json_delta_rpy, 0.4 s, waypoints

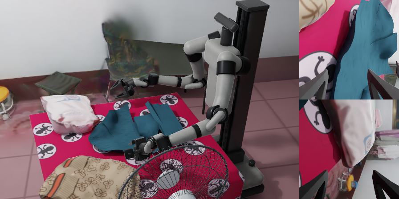R 518 -303 110, 94 1 -34, 33 -19 92, 62. L 557 164 69, 41 -73 -55, 3 -59 81, 55. Camera 928 1435 1275, -28 -78 -56, -94 34 0

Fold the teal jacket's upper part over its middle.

{"right": {"position": {"x": -157.3, "y": 12.8, "z": -14.0}, "rotation": {"roll": -5.1, "pitch": -0.7, "yaw": 20.6}, "grip": 0.70}, "left": {"position": {"x": 0.0, "y": -0.2, "z": -0.1}, "rotation": {"roll": 0.1, "pitch": 0.0, "yaw": 0.0}, "grip": 0.62}}
